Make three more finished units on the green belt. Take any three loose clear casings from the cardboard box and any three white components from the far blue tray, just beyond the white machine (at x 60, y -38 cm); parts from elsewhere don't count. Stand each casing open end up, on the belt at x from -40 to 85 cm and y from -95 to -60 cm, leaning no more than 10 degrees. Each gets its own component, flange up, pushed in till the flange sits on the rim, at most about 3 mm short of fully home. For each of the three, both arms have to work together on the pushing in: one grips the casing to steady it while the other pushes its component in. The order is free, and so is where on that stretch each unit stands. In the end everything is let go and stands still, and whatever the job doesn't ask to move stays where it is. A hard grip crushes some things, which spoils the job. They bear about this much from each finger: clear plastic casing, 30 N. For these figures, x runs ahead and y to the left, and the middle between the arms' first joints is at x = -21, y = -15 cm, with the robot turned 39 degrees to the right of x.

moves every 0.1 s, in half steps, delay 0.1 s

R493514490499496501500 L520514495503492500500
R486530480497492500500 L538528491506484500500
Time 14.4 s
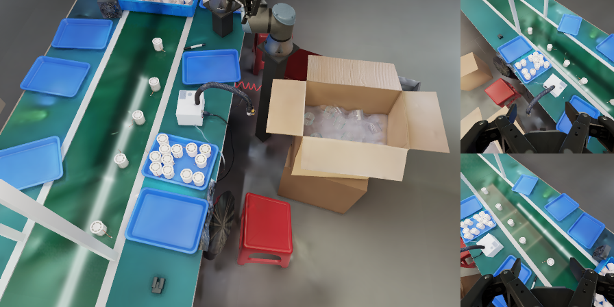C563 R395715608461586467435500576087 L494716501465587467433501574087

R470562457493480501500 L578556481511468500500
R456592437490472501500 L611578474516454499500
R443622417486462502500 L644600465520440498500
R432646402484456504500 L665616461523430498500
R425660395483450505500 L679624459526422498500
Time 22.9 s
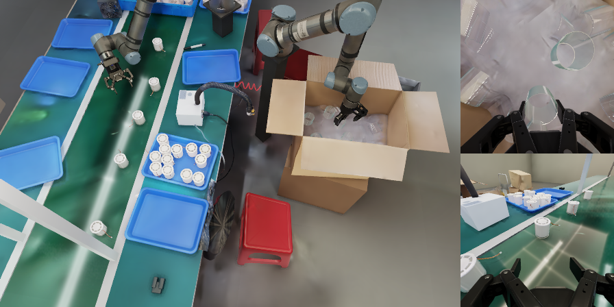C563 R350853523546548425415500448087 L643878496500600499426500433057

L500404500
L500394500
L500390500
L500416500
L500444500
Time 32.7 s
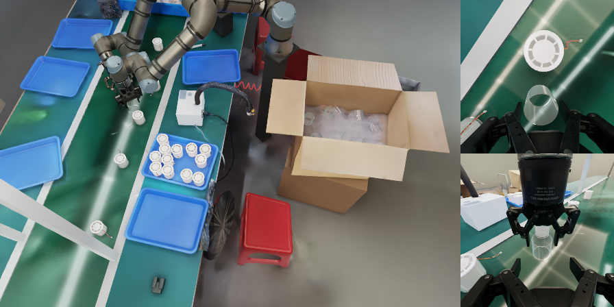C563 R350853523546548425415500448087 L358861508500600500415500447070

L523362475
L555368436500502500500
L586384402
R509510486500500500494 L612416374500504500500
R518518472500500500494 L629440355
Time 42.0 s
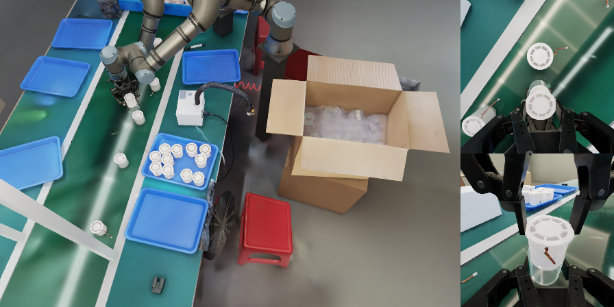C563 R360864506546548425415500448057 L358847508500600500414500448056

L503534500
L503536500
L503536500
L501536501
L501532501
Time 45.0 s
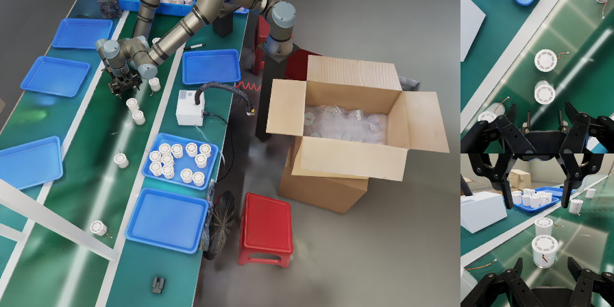C563 R354855518545549425414500449082 L364836508500600500415500448087

R484462637500524500500 L695382505500492500500
R492488643500522500500 L706390508500492500500
R498510632500516500500 L712396508500492500500
R501526617500512500500 L713398509500492500500
R501522582500506500500 L713400509500492500500
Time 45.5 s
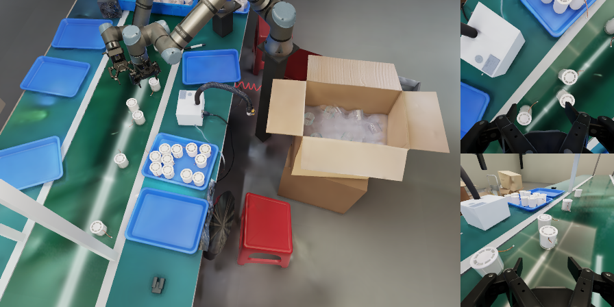C563 R351851538537549421409501458082 L393818509500600500417500445087

R500516552 L713400509500492500500
R499508528 L713404506500492500500
R500502514 L715406505500492500500
R498500507 L718412502500490500500
L721418502500488500500
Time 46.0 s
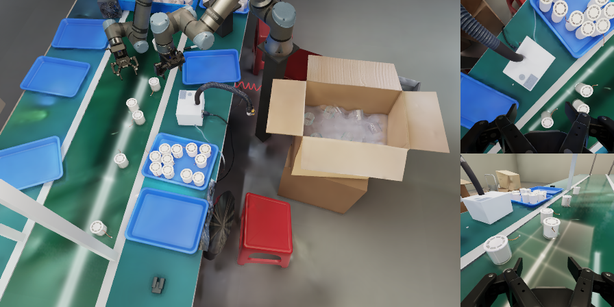C563 R351853546535549420408501460082 L428801510500600500419500441087

L724426497500486500500
L725434495500484500500
L728444490500482500500
L730454486500480500500
L730466480500476500500
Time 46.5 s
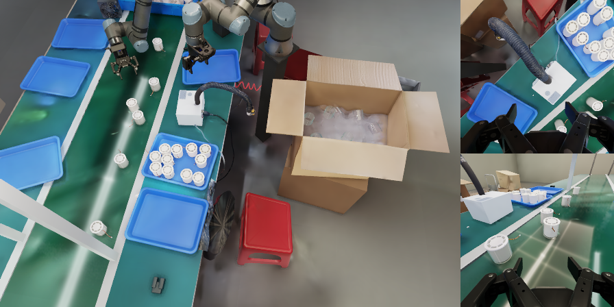C563 R351853547535549420408501460082 L461790508500600500424500435087

L730476477500474500500
L730486472500472500500
L730494469500472500500
L730504466500472500500
L730510466500472500500
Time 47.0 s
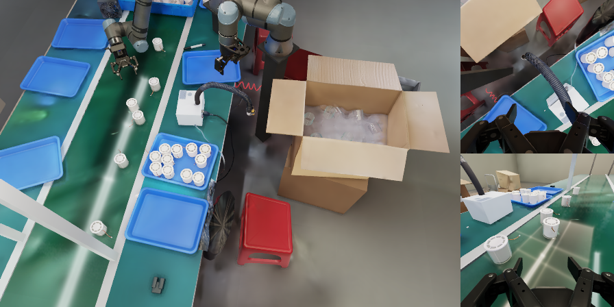C563 R351853547535549420408501460082 L492787504500600500433500426087

L729518464500472500488
L727522463501474499488
L726530462501476499489
L727534460503478500490
L726540459501480501500
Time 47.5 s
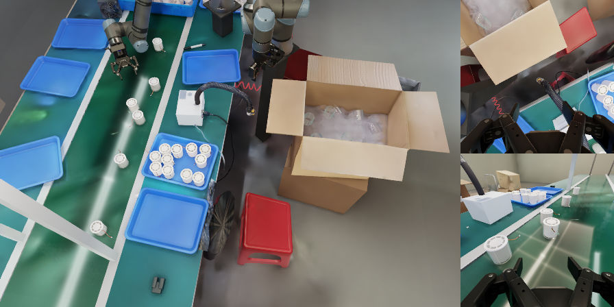C563 R351853546535549420408501460082 L527790497500600500443500417077

L725546457500482500500
L723552456500484500500
L722556457500484500500
L722558457500486500500
L722560457500486500500
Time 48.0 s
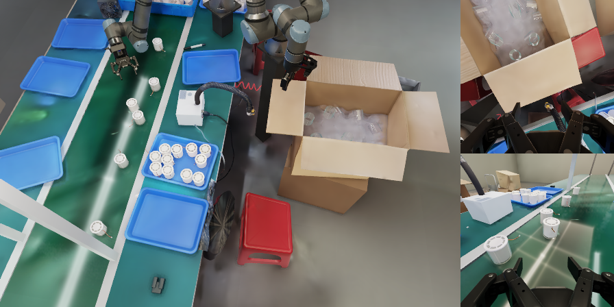C563 R351853546535549420408501460082 L560796490500600500451500413076

L722560454500486500500
L723560453500486500500
L723562453500486500500
L723562453500486500500
L720568453500488500500
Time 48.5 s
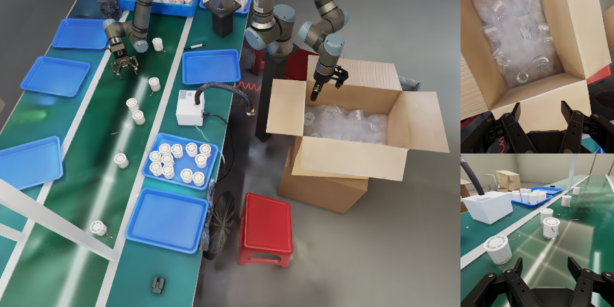C563 R351853546535549420408501460082 L593805482500600500458500409076

L718572453500488500500
L709590455500488500500
L702606457500488500500
L682632462500488500500
L666654466500490500500
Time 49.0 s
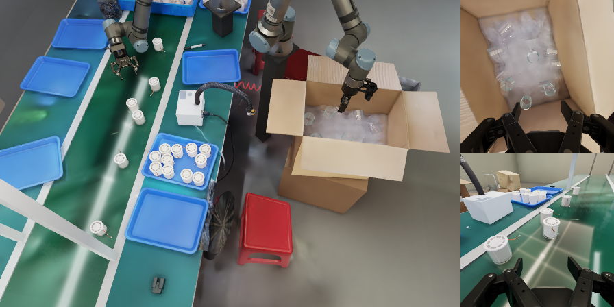C563 R351853546535549420408501460082 L628819474500600500464500407076

L636678472500492500500
L612698479500494500500
L580708485
L555712491
L533684497
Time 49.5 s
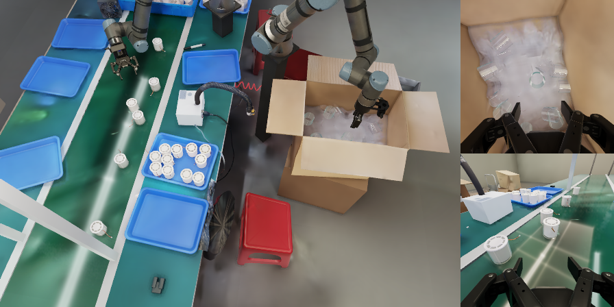C563 R351853546535549420408501460082 L645844470500600500467500405076

L518656499
L508606500
L504566502
L501536501
L501518501
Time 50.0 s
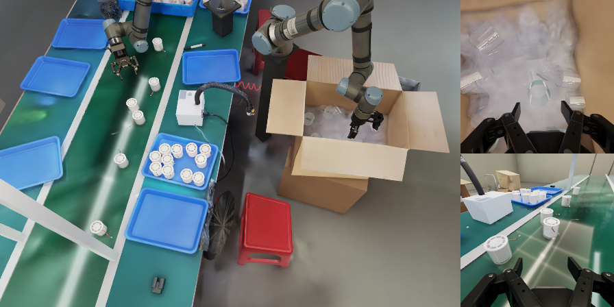C563 R351853546535549420408501460082 L648865470500600500468500405076

L501506501
hold
L500494500
L500492500
L500492500
L500494500
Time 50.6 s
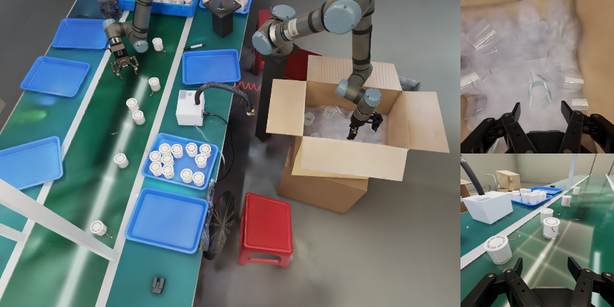C563 R351853546535549420408501460082 L648867470500600500468500405076

L500496500
hold
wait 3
L500520500
L500538500
L500556500
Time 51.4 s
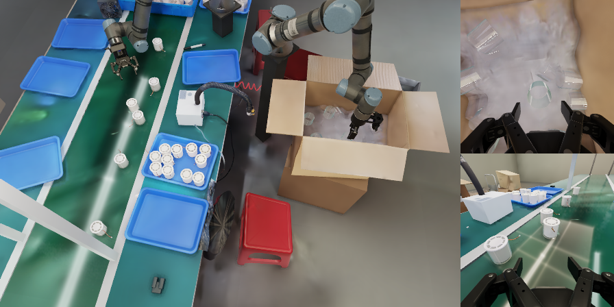C563 R351853546535549420408501460082 L648867470500600500468500405076

L503568500
L503568500
L503568500
L501550499500498500481
L501534499500498500481
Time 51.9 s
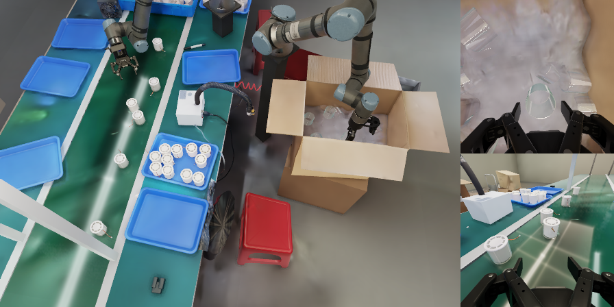C563 R351853546535549420408501460082 L648876470500600500468500405076

L501520499500498500481
L501510499
L501506499499500499491
hold
hold
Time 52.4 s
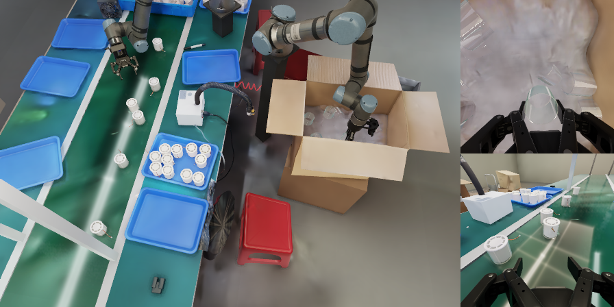C563 R351853547535549420408501460082 L648879470500600500469500405057

hold
hold
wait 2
L499480501
L499462501
L499430501
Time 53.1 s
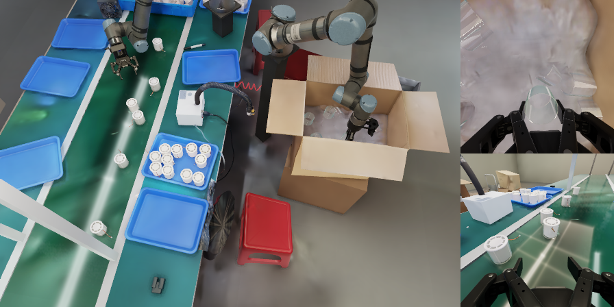C563 R351853547535549420408501460082 L648879470500600500468500405057

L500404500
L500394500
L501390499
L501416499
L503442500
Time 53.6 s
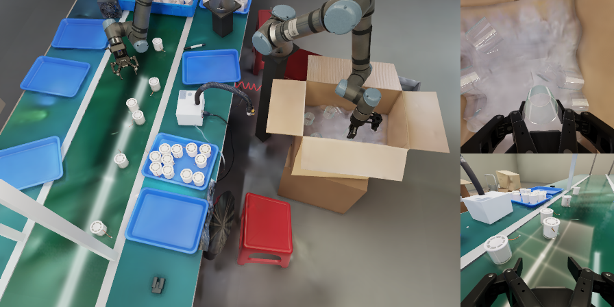C563 R351853547535549420408501460082 L648866470500600500468500405057

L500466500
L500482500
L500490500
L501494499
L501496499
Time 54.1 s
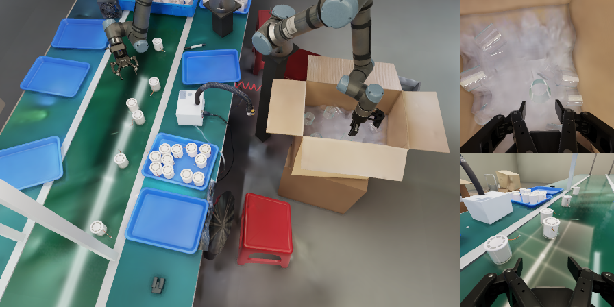C563 R351853547535549420408501460082 L648861470500600500468500405057

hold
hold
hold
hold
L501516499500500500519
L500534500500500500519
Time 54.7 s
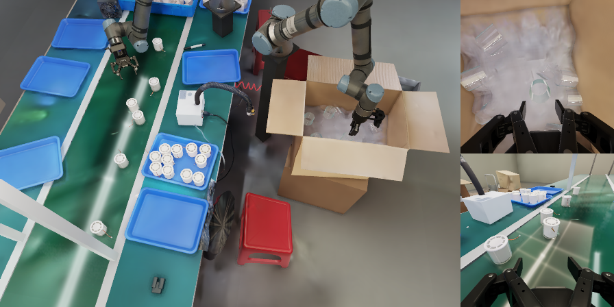C563 R351853547535549420408501460082 L648860470500600500468500405057

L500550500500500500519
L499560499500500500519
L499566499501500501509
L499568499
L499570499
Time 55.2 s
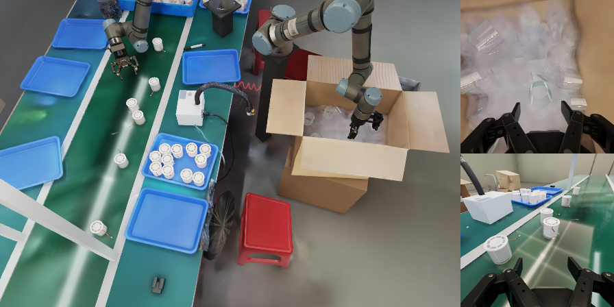C563 R351853546535549420408501460082 L649867470500600500468500405076

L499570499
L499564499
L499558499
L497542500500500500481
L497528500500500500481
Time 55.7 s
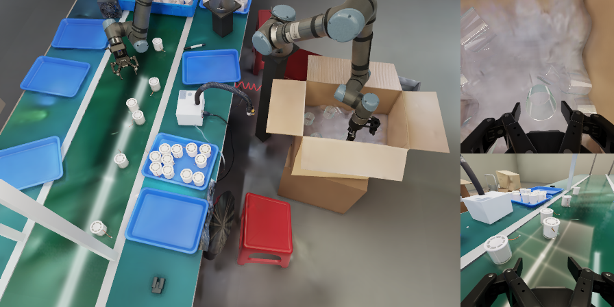C563 R351853546535549420408501460082 L649876470500600500469500405076

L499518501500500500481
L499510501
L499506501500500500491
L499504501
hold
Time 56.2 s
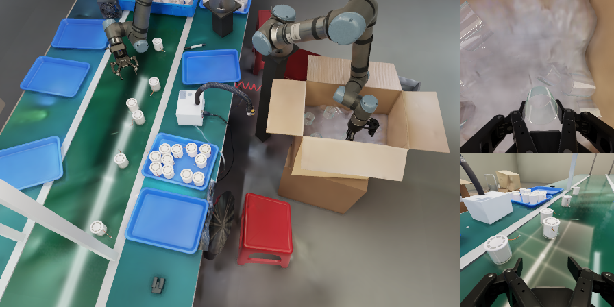C563 R351853546535549420408501460082 L649879470500600500469500405057

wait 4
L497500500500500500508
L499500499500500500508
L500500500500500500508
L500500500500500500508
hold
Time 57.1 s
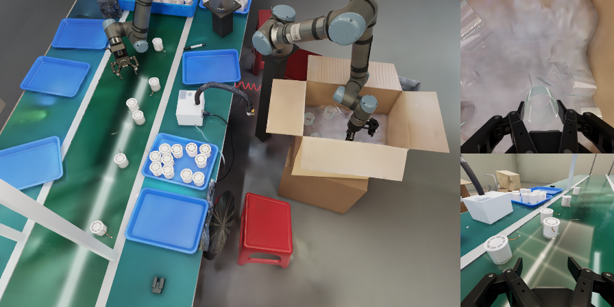C563 R351853546535549420408501460082 L648879470500600500469500405063

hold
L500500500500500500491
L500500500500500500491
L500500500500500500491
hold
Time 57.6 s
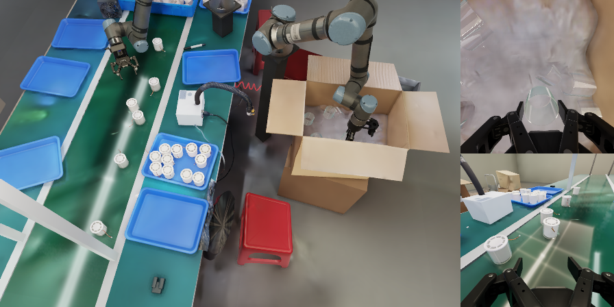C563 R351853546535549420408501460082 L648879470500600500469500405062

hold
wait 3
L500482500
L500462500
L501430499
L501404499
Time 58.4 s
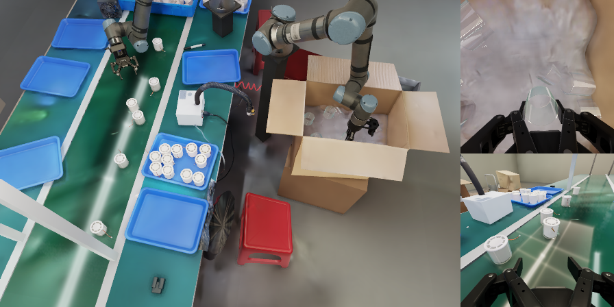C563 R351853546535549420408501460082 L648878470500600500469500405057

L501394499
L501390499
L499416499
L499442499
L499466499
